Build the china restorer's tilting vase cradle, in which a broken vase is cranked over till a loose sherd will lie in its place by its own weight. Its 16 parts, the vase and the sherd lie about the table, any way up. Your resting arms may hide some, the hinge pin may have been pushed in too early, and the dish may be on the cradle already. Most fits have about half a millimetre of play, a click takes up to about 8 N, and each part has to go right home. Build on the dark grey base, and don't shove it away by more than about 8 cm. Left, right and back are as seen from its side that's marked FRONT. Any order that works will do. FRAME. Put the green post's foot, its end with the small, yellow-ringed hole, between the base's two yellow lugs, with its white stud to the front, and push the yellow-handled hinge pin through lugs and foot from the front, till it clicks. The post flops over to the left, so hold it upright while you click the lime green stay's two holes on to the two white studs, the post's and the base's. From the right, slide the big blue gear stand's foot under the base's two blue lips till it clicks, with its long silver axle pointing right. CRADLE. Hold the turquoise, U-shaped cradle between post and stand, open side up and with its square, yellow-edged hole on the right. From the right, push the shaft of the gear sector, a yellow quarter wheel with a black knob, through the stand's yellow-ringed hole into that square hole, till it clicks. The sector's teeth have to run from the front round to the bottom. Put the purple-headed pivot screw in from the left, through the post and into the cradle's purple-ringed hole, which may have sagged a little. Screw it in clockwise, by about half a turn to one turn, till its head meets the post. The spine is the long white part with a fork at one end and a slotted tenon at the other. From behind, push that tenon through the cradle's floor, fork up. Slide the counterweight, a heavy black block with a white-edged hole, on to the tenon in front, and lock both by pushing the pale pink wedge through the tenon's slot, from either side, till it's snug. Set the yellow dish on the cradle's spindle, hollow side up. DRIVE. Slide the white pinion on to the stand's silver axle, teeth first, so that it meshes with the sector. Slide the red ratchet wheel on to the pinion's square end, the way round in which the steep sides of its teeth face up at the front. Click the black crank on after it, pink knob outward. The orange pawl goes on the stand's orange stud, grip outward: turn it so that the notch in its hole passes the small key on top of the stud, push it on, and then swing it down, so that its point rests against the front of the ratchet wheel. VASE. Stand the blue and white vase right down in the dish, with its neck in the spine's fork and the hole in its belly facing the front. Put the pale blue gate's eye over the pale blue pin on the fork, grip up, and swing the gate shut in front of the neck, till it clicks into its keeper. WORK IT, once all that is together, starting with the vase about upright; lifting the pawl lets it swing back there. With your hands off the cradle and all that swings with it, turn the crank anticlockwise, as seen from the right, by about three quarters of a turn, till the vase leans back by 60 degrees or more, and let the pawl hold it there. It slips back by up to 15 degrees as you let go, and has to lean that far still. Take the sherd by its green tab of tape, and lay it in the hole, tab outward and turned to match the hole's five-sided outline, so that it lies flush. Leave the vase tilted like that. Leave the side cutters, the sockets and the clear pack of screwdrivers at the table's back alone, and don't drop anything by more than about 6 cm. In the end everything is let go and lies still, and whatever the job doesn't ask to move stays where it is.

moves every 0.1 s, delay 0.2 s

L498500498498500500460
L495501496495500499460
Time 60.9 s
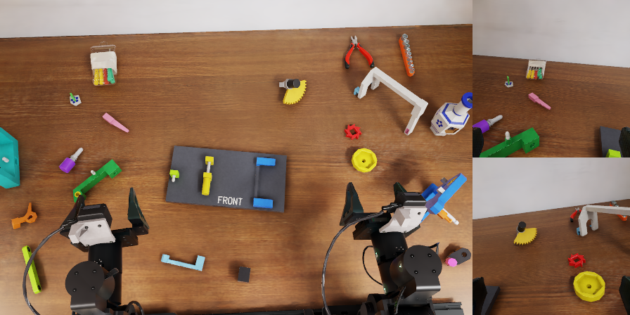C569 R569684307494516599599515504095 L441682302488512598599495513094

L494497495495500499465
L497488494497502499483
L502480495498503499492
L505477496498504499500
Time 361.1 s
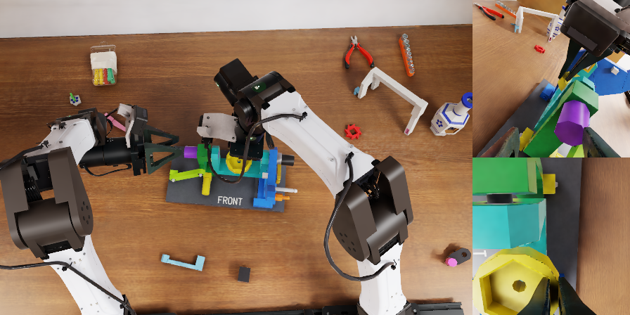C569 R505703332484599503510499599007 L473696333598514516521451415044

R500504501
R500503501
hold
hold
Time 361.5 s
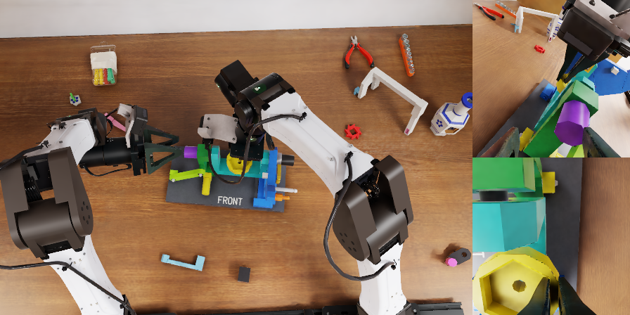C569 R505704332484599503510499599007 L473696333598514516521451415044

hold
hold
hold
hold
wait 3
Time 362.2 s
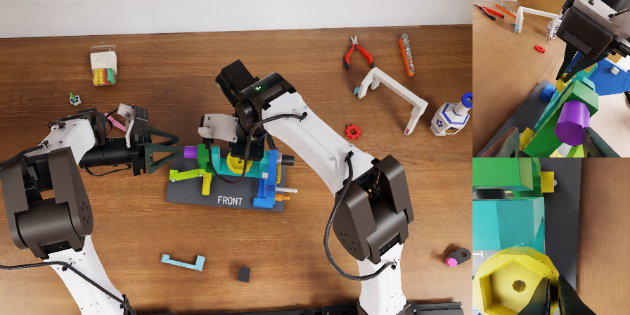C569 R505704332483599503510499599007 L473696333598514516521451415044

R500502501
R501503501
R501503501
R501504499
R501504499
R501504498
R501504498
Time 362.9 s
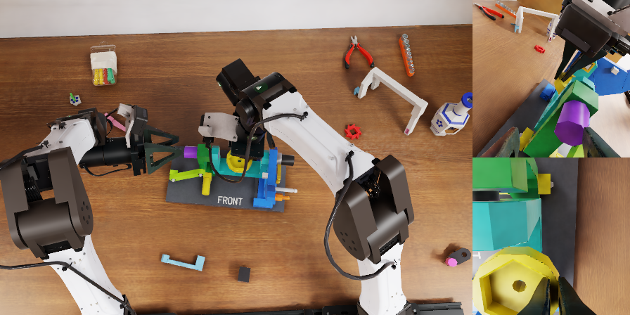C569 R505704333483598504510498599007 L473696333598514516521451415044

R501504498
R501503498
R501503498
R501503499
R501502499
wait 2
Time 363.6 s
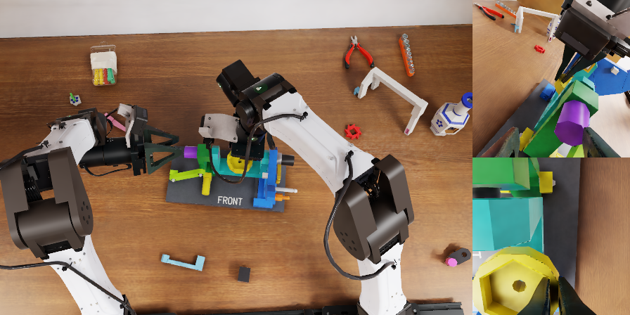C569 R505704333483599503510499599007 L473696333598514516521451415044

R499502499500499500493
R498504498
R498504498
R499502499
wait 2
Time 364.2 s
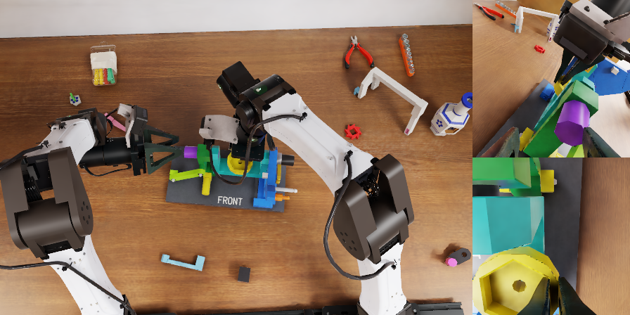C569 R505705332483599503510499600007 L473696333598514516521451415044

hold
R499502499
R499503500
R499503500
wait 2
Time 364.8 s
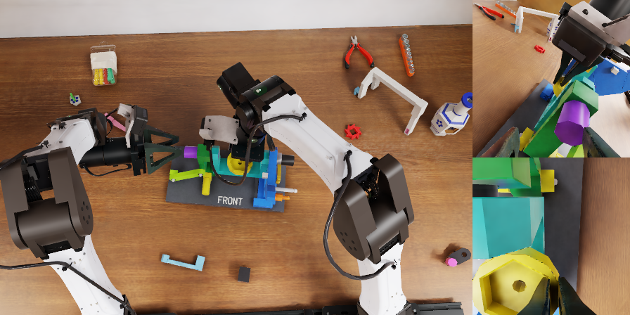C569 R505706332483598503510499600007 L473696333598514516521451415044

hold
R500504500
R500507500
R501508500
R501509500499500498493
R501507499
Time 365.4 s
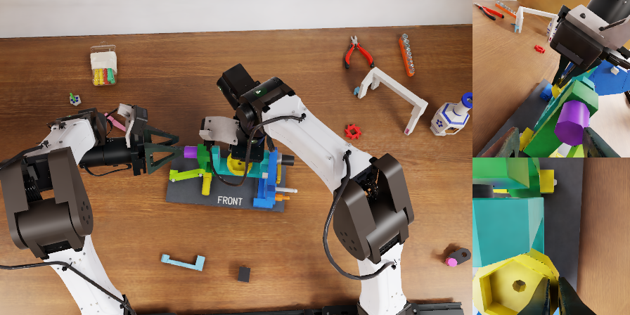C569 R505707332483598503510499600007 L473696333598514516521451415044

R501506500
R501505500
R501505500
R501505500
R501505500
R501505500
R501503500
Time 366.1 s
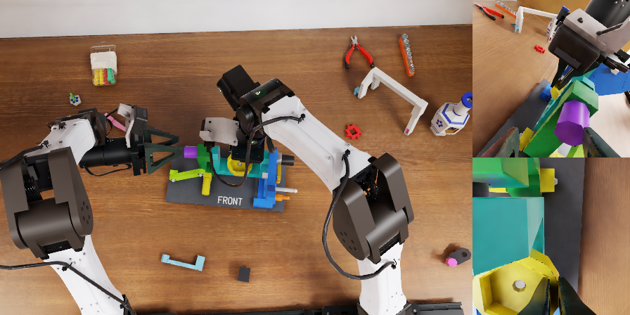C569 R505708332483598503510499600007 L473696333598514516521451415044

R501503501
R501503501
R501503501
R501503500
R501503500
R501503500
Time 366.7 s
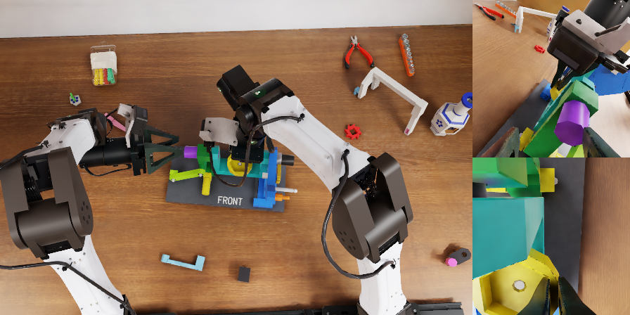C569 R505708332483599503510499600007 L473696333598514516521451415044

R500503500
R500503500
R500503500
R500503500500500500524
R500502500500500500524
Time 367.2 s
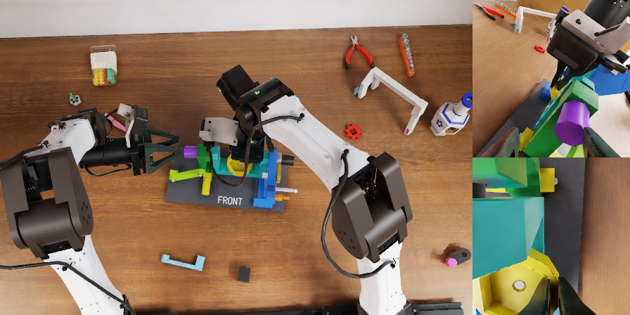C569 R505708332483599502510499600007 L473696333598514516521451415044

R500502499500500500516
hold
hold
hold
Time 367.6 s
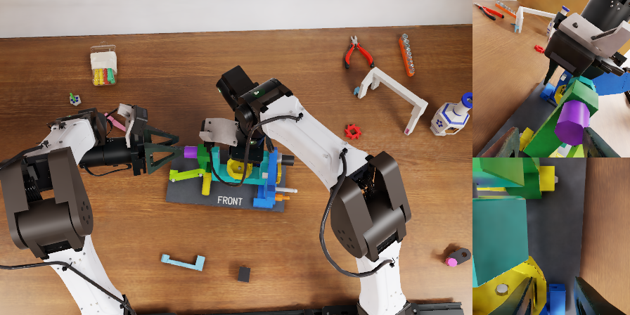C569 R505709332484599502510500600029 L473696333598514516521451415044

R501495499
R502491499
R502486499
R503480500
R503469501
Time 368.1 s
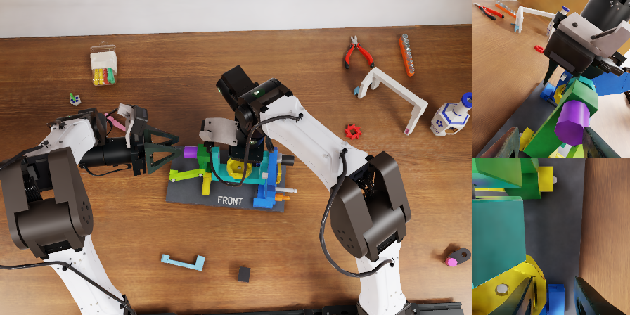C569 R505709333484599502510499600029 L473696333598514516521451415044

R502459504503500503500
R500463506504500504500
R497470508505500505500
R497474507505500505500
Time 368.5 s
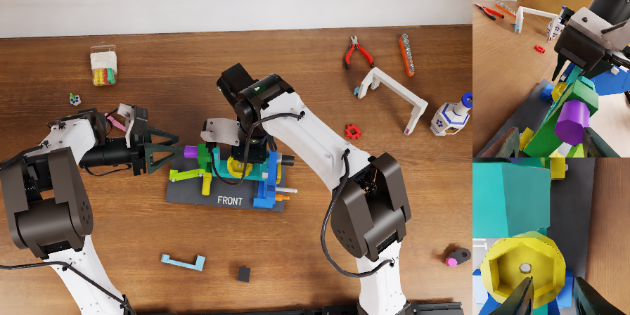C569 R507706331487599499510503600029 L473696333598514516521451415044

R497474506505500505500
R497475506505500505500
R497475506505500505500
R498476505504500504500
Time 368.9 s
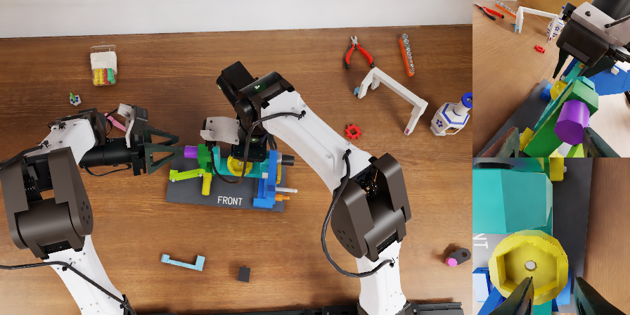C569 R507705331487599499509502600029 L473696333598514516521451415044

R498479504503500504500
R498485503503500503500
R499492501
R499499498
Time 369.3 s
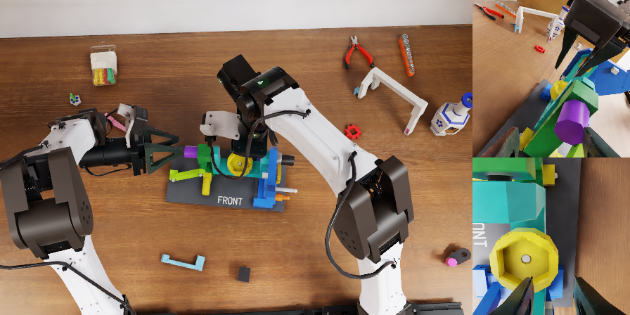C569 R507700332485599502509499600029 L473696333598514516521451415044

R499502498
R499502499
R500502499
R500502499
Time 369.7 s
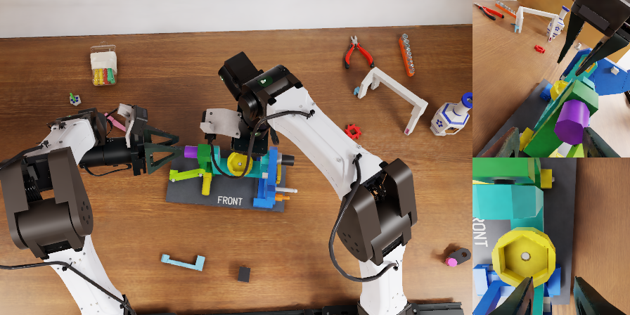C569 R506698332484599503509498600029 L473696333598514516521451415044

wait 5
R506492512505500499508
R512482525510499498508
R517482539516499497500
R520487547520499495500
R518495541518499494500
